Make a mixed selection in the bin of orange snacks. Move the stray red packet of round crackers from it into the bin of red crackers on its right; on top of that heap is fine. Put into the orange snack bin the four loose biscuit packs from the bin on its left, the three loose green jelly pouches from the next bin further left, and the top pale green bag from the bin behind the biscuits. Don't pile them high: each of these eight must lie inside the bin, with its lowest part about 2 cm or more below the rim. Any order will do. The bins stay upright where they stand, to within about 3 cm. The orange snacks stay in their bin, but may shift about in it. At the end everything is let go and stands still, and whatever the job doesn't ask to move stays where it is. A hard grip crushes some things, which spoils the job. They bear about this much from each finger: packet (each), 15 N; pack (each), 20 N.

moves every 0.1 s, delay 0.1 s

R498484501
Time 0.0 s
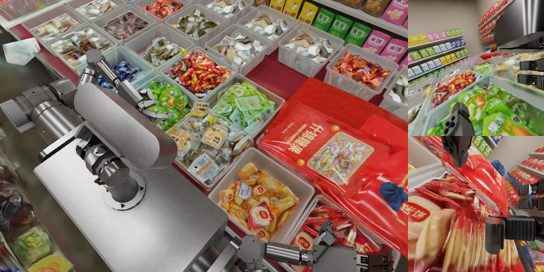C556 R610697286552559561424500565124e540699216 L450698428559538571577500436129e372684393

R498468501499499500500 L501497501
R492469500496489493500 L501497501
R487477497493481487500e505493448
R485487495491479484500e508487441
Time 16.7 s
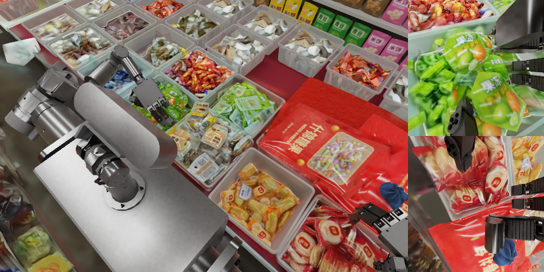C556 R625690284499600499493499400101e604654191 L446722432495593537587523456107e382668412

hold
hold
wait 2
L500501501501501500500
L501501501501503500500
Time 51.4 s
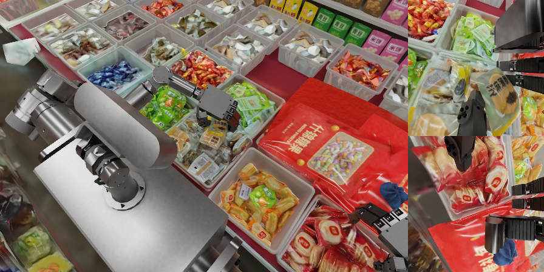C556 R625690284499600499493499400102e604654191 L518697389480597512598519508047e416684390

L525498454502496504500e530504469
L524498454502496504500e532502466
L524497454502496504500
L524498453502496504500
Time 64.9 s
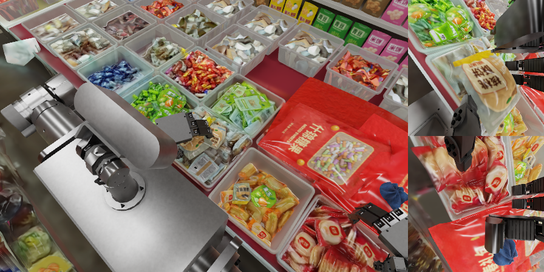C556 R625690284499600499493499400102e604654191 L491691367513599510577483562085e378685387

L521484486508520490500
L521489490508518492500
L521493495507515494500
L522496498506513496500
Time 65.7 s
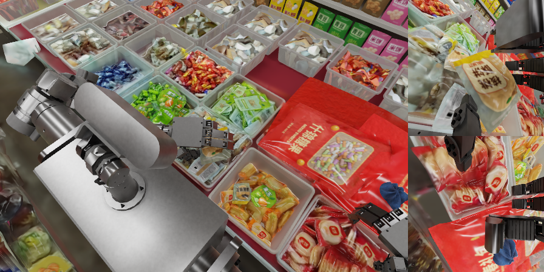C556 R625690284499600499493499400102e604654191 L511688362531594514592467520085e390671406

L547509494505510507500
L554513492505508511500
L543510488502505511500
L530505489502502509500
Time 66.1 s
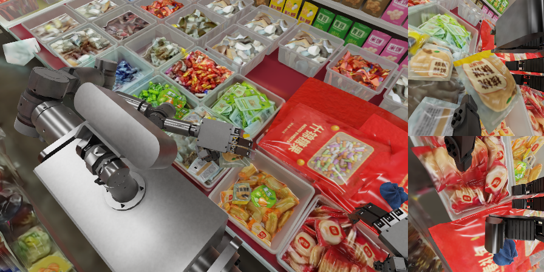C556 R625690284499600499493499400102e604654191 L531693360520597517597479508085e409669407

L523506486500501510500
L523508485500500510500e527526459
L528506480500499512500
L531505475500498514500
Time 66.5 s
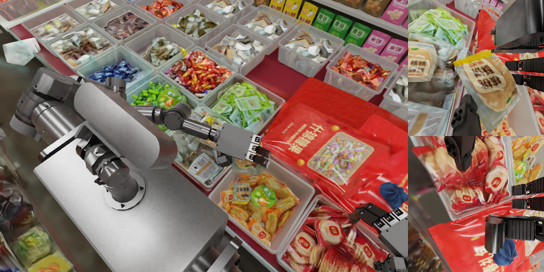C556 R625690284499600499493499400102e604654191 L541697353503599517600495508084e424676392

L534504469501497515500
L535504464501498516500
L532507464501499514500
L528512467500499511500e537478454
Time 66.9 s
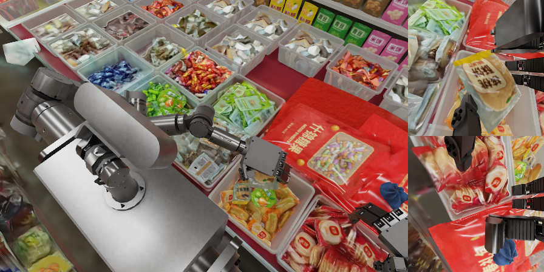C556 R625690284499600499493499400102e604654191 L555700340481597518598517512084e444672374

L520522475500500508500e524484463
L515530479499502507500
L509538489499502504500
L503542496
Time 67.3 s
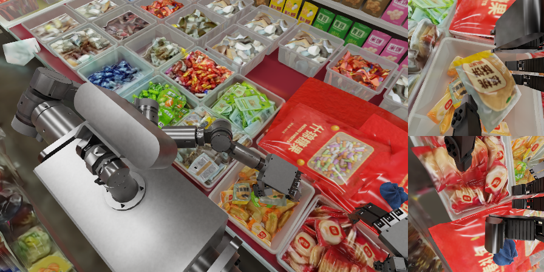C556 R625690284499600499493499400102e604654191 L562713333472594519596527510084e453666362

L500534498
L500524498
L500515499
L500509499
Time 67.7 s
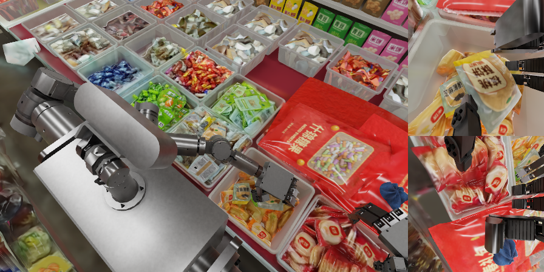C556 R625690284499600499493499400102e604654191 L562724332471594518596527510084e453667359

L500507499
L500506499
L500505500
L500505500
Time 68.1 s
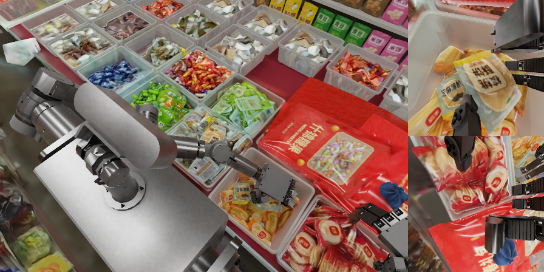C556 R625690284499600499493499400102e604654191 L562727332471594518596527510084e453667358

L500503499500500500518
L500501499500500500518
hold
hold
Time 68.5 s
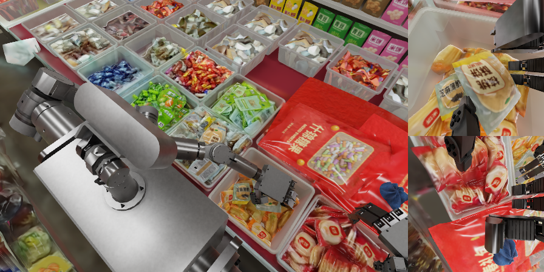C556 R625690284499600499493499400102e604654191 L562728332471594518596527510093e453667357

hold
hold
L500499502500500500515
L499499502500500500515
L498499504500500500521
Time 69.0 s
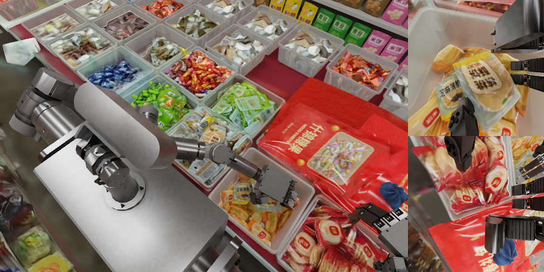C556 R625690284499600499493499400102e604654191 L562727331472594517596527510104e453667358

L498499505500500500517
L499500503500500500508
hold
hold
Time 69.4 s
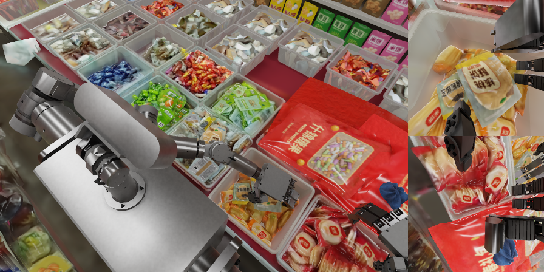C556 R625690284499600499493499400102e604654191 L562727332472594517596527510119e452668359

hold
L500494500
L500488500
L500478502
L500471501
L499459503502501499500
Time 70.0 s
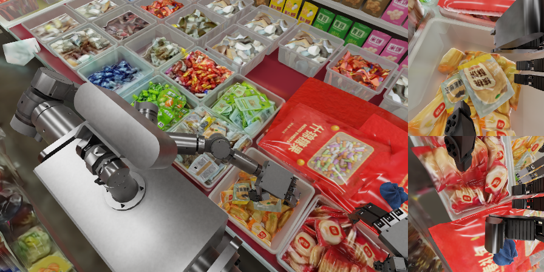C556 R625690284499600499493499400102e604654191 L562718332471595516596527510119e452667363

L496452504501502499500
L485458510501506497500
L475467513501508497500e485513523
L468483516500508498496e478518523
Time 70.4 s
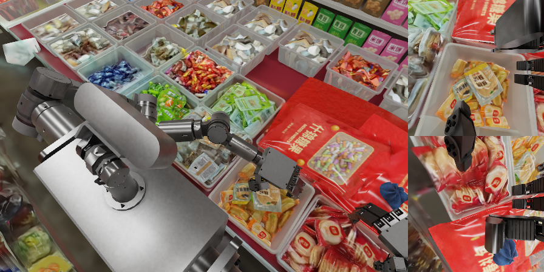C556 R625690284499600499493499400102e604654191 L556700335476595519597524503119e449668371

L465493517499509497500
L470500515499508498500
L478501510499506498500
L489501505
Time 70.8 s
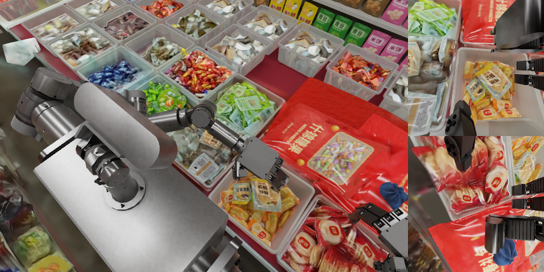C556 R625690284499600499493499400102e604654191 L545698340481596520598520493119e442673378

L496501502
hold
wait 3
L488501505500503499500
L476501511500507498500
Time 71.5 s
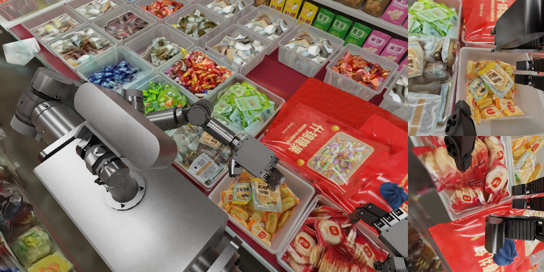C556 R625690284499600499493499400102e604654191 L541697341484597520598519489119e436675383

L464503518499511497495
L456503521498513495495
L450504523498513495500
L447504524498514496500
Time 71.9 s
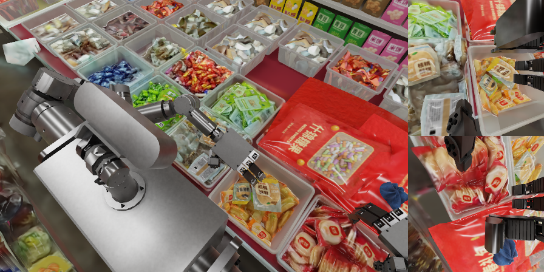C556 R625690284499600499493499400102e604654191 L524699350495597522595512471112e422679391

L450503523499512497495e459507514
L453502521499510497495e462506510
L463503516499507498500
L472503513499504500500
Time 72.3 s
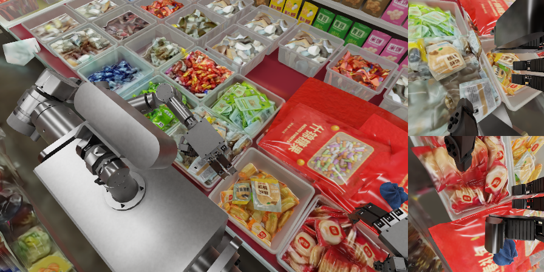C556 R625690284499600499493499400102e604654191 L506700357502598521590507457106e408681397

L486501506
L496501502
hold
hold
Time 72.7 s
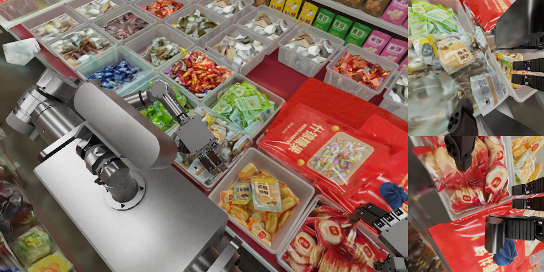C556 R625690284499600499493499400102e604654191 L501701360502598521589508455106e403681398

hold
L505513501495497503500
L509527502491494506500
L506528500494496505500
L503523500498499502500
L501517500
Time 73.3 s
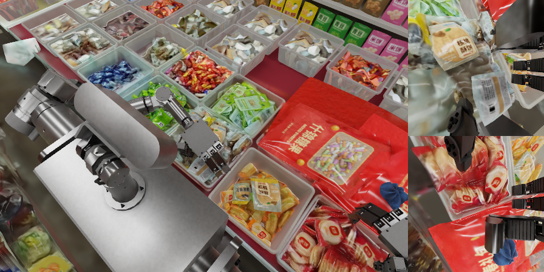C556 R625690284499600499493499400102e604654191 L503711361496599513591509459106e403683394

L500513499
L500506499
hold
hold
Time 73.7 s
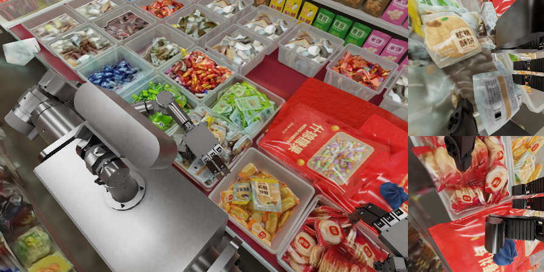C556 R625690284499600499493499400102e604654191 L503714361495599513591510460106e403685393

hold
L500500498499500499495
L500500496498501498495
L501500495498501498491
L501500496498501498491
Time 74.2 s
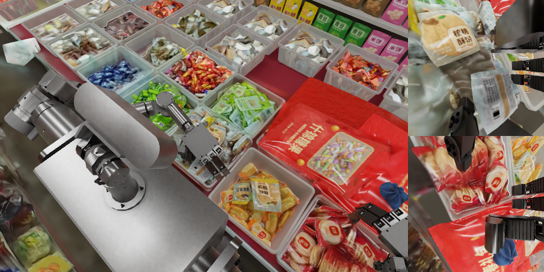C556 R625690284499600499493499400102e604654191 L503714360497599511591507458099e403685392

L501501497499501499491
L501501499499501500491
L500500500500500500491
L500499500500500500491
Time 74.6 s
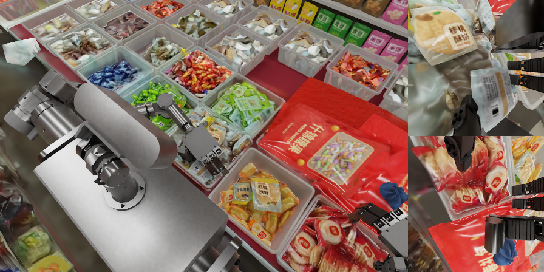C556 R625690284499600499493499400102e604654191 L504715359499600510590505457081e404686391

L500500500500500500491
L500500500500500500491
L500500500500500500491
L500500500500500500491
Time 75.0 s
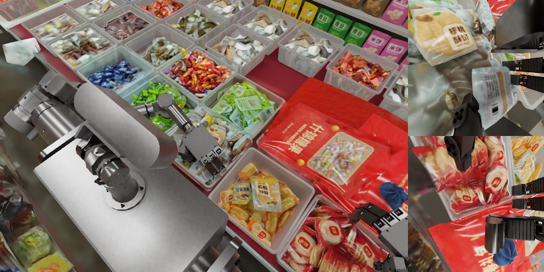C556 R625690284499600499493499400102e604654191 L504715359499600510590505457074e404686391

L500500500500500500495
L500500500500500500495
L500500500500500500495
L500500500500500500505
